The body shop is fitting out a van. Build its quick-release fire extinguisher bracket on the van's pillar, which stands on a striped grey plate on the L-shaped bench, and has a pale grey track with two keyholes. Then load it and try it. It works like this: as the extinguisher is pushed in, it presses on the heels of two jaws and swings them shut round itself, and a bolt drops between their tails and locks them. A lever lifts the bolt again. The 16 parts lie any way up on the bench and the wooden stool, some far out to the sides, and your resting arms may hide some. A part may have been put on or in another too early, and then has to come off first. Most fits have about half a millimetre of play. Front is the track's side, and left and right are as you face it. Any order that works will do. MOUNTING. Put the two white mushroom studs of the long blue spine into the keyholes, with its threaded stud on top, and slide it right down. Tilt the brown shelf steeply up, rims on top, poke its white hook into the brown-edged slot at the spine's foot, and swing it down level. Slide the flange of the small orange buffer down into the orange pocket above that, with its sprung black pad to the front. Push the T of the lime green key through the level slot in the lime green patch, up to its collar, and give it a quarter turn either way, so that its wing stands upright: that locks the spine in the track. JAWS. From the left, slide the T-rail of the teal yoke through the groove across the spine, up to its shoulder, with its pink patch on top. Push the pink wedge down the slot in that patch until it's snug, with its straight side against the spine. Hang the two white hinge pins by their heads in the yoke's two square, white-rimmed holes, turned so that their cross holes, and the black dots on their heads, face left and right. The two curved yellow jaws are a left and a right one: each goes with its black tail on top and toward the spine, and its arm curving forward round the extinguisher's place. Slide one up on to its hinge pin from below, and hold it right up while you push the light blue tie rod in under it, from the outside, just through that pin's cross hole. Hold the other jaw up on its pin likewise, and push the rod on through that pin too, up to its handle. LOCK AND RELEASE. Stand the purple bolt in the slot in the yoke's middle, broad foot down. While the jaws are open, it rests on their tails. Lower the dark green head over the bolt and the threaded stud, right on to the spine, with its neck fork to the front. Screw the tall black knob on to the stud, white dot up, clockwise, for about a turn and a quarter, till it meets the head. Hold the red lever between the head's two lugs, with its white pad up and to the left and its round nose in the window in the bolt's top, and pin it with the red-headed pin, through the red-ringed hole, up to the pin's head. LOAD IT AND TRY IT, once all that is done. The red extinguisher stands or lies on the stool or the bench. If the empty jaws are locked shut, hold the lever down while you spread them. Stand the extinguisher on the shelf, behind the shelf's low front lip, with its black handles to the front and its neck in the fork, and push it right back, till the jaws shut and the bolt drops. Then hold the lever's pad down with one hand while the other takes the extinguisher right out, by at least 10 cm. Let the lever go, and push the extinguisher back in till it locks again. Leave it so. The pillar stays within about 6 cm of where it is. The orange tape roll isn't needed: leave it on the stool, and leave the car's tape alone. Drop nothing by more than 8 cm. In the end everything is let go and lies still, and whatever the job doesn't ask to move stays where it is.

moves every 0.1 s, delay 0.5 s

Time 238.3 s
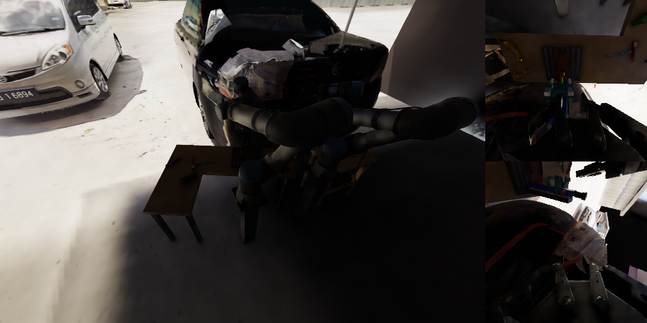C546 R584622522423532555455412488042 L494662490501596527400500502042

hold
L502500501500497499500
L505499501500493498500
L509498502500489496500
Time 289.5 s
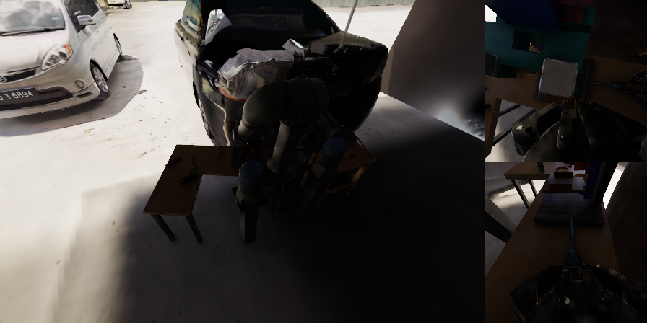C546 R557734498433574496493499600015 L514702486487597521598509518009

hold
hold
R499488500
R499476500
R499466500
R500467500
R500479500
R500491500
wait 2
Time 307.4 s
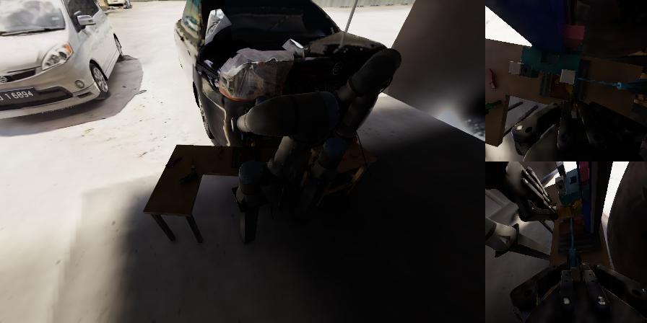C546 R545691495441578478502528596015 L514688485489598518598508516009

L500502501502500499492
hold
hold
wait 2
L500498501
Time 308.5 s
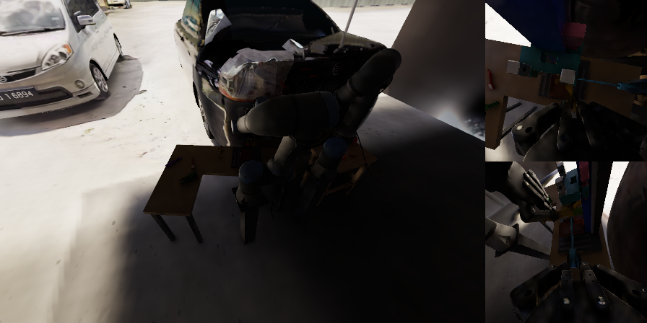C546 R545691495441578478502528596015 L514689485490598520598507516009

L500497500
L500497500
L500497500
L500498500
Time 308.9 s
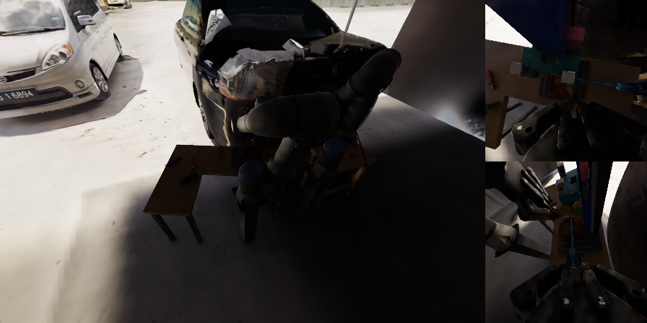C546 R545691495441578478502528596015 L514688485490597520598507516009

L500498500
L500498500
L499497500
L499497500
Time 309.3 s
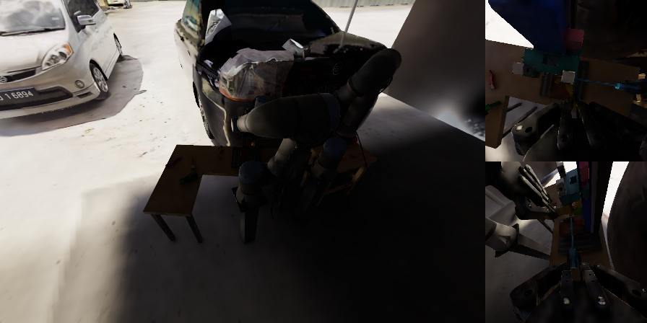C546 R545691495441578478502528596015 L514687485490597520598507516009

L500498500
L500500500
hold
hold
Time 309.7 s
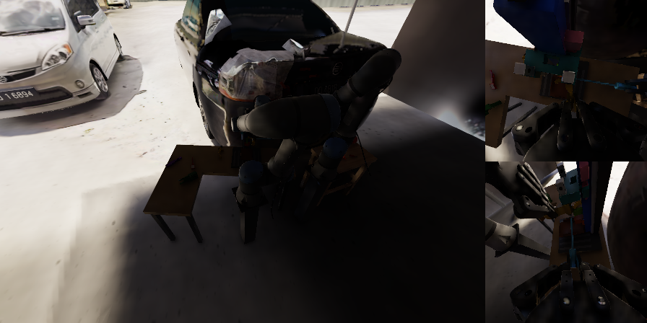C546 R545691495441578478502528596015 L514686485490597520598507516009

hold
R498499499499500500490
R494496497497501500490
R492495496495502500490
R494496497497501500490
R498499498
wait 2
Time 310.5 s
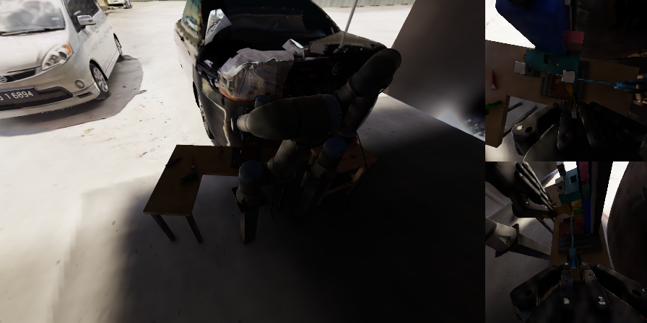C546 R545690495441578478502529596015 L514686485490597520598507516009

hold
hold
R499500500
R498500500
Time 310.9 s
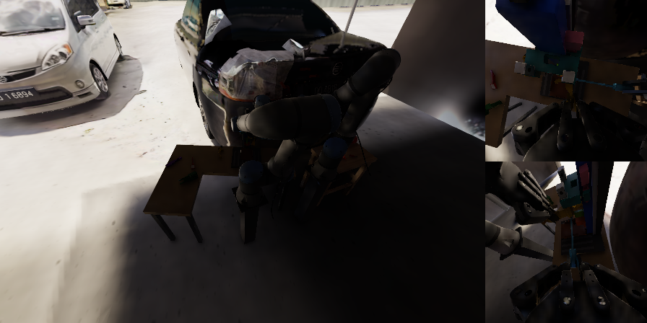C546 R543689494441577476503532595015 L514686485490597520598507516009

R498500500
R498500501
R498500501
R497500501
R497500500
R497500500
R497500500
R497500501
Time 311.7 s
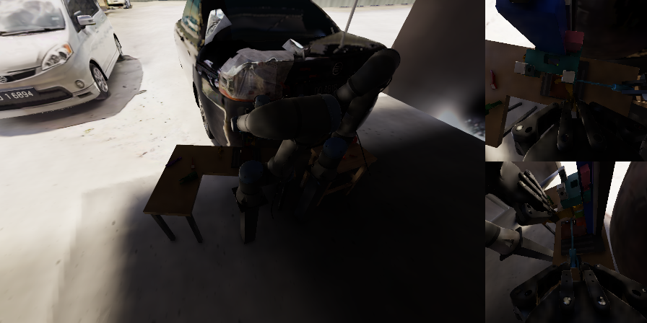C546 R543689494441577476503532595015 L514686485490597520598507516009

R497500501500500499490
R497500501
R497500500
R497500500
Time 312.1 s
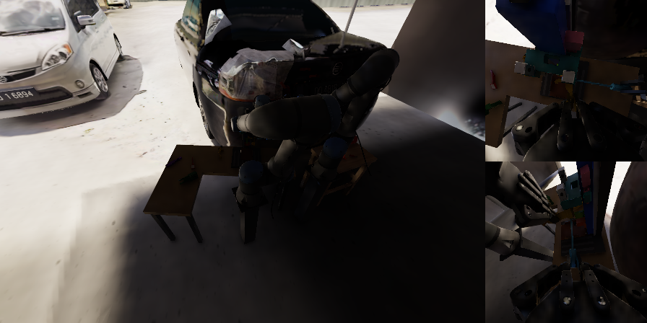C546 R542689494441577476503532595015 L514686485490597520598507516009

R497500500
R497500501
R498500501
R498501501
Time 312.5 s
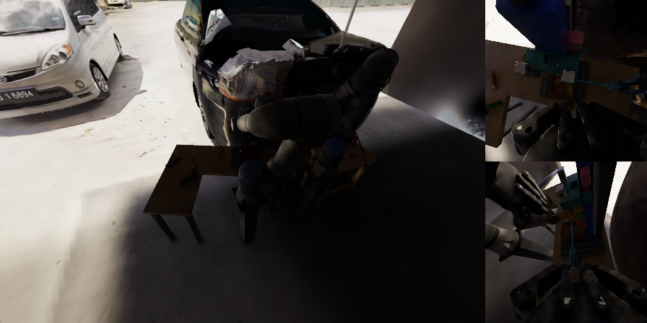C546 R541689494442578476503532595015 L514686485490597520598507516009

R497501500
R496500500
R496500500
R497500501
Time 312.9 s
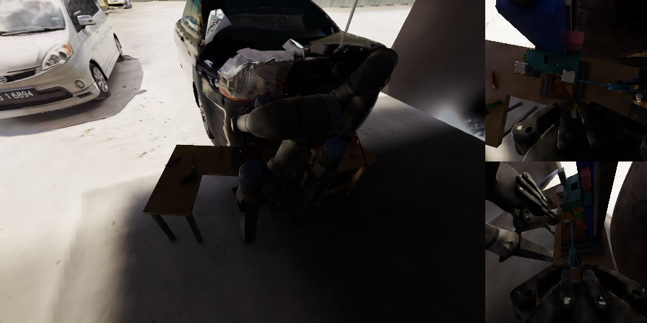C546 R540689494442578476503532595015 L514686485490597520598507516009

R497500501
R497500501
R498500500
R498501500
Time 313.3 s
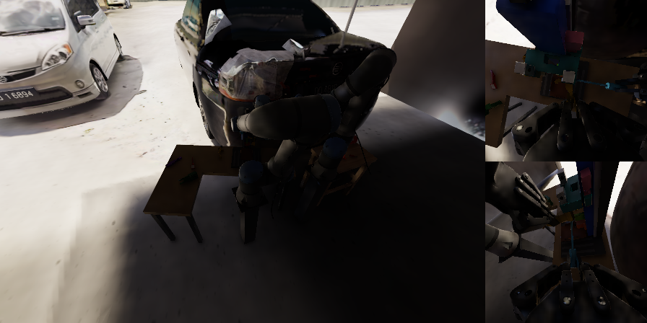C546 R539689494442578476503532595015 L514686485490597520598507516009

R497500500
R497500500
R497500501
R497501501
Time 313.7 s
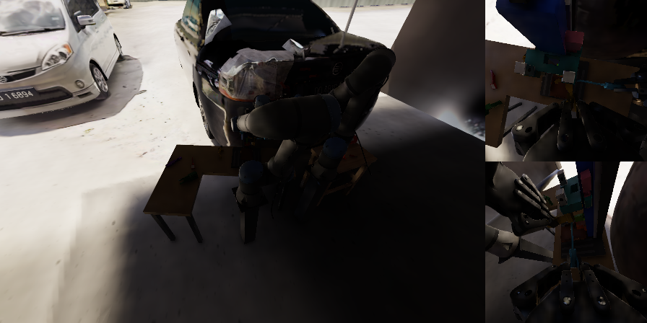C546 R538689494442578476503532595015 L514686485490597520598507516009

R496501501
R497500500
R498500500
R498500500
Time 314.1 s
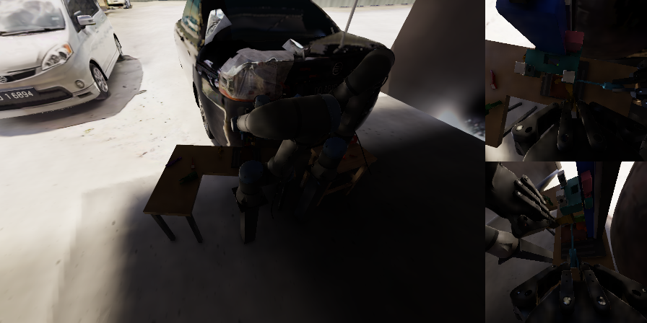C546 R538689494442578476503532595015 L514686485490597520598507516009

R497500500
R496500501
R497500501
R498500501
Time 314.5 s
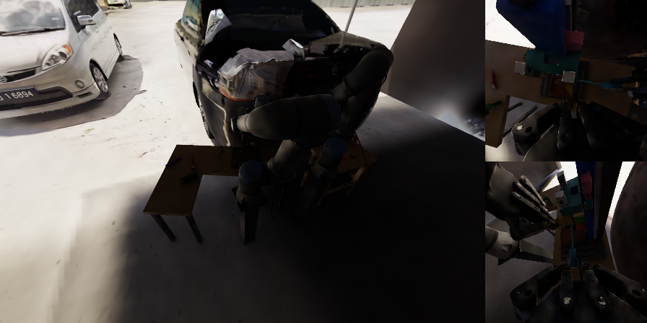C546 R537689494442578476503532595015 L514686485490597520598507516009

R498500500
R497500500
hold
hold
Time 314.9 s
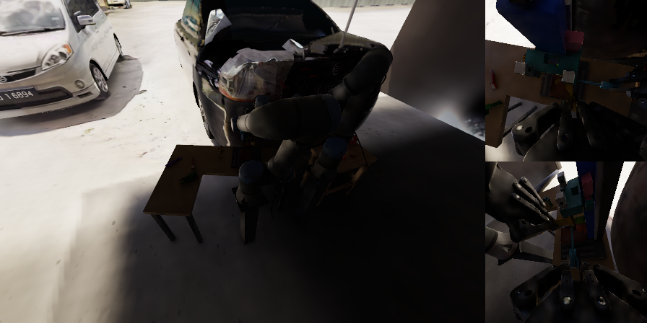C546 R536689494442578476503532595015 L514686485490597520598507516009

hold
hold
L501500500500498500492
L502500501500495500492
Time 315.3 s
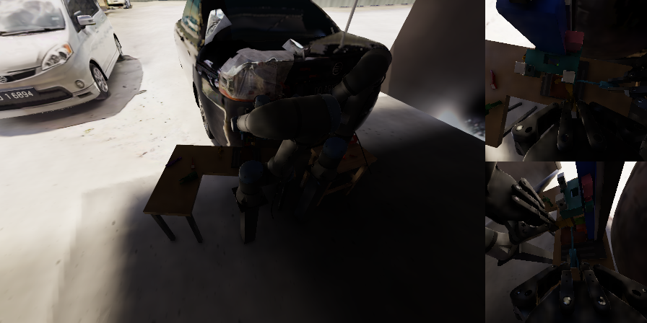C546 R535689494442578476503532595015 L514686485490597520598507516009

L502500501500495500492
L501500501499495500492
L501500501499495500492
L501500501500496500492
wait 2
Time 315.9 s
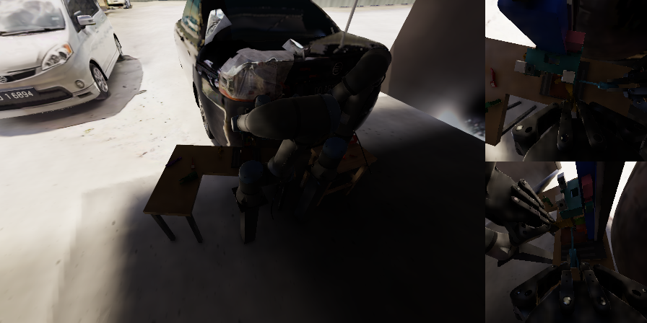C546 R535689494442578476503532595015 L514686485489597520598507520009

hold
hold
L500500500500500500526
L500500500500500500526
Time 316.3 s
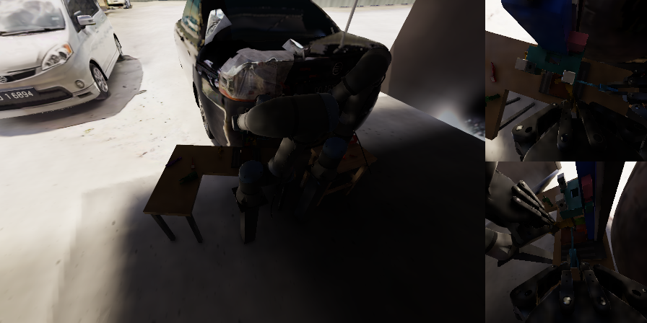C546 R535689494442578476503532595015 L515686485488598518597507525009

L500500500500500500526
L500500500500500500515
hold
hold
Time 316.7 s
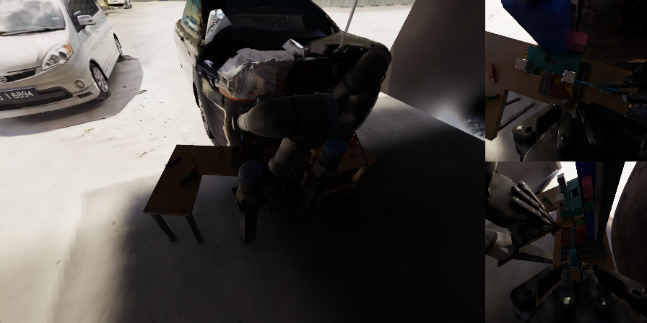C546 R535689494442578476503532595015 L515686485488598519597507525009

hold
hold
hold
hold
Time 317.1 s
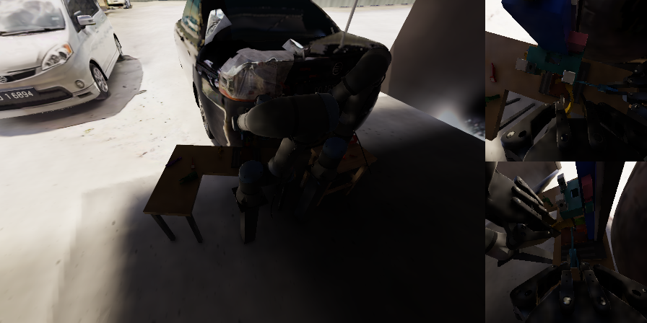C546 R535689494442578476503532595015 L515686485488598519597507525035

hold
hold
L502487498
L503473495
L504462494
L504463493
L503476496
L502489498
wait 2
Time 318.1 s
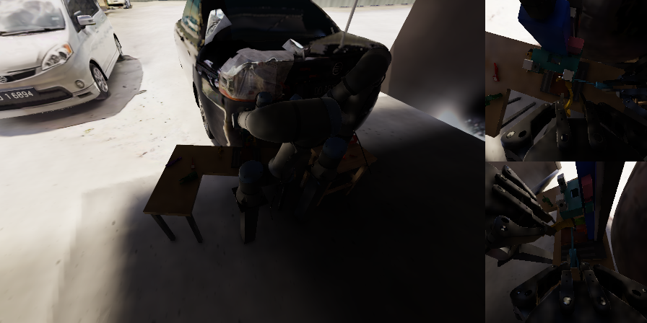C546 R535689494442578476503532595015 L516679484489598519597507525035

hold
hold
L496496502
L485485505499502499500
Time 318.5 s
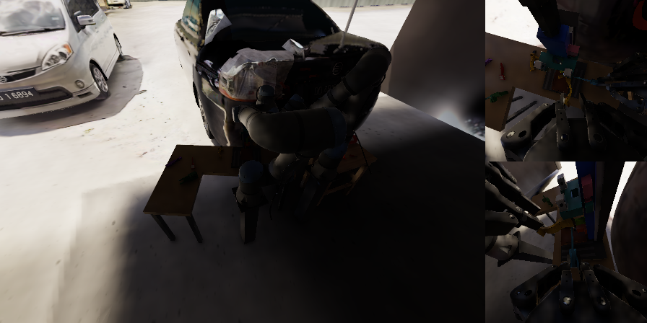C546 R535689494442578476503532595015 L516673483488598519597507525035

L470470509499504498500
L457456509500505497500
L449448505501506497500
L448444500502506497500
L453447495502506497500
L463455493503505498500
L476471494502503499500
L489487497
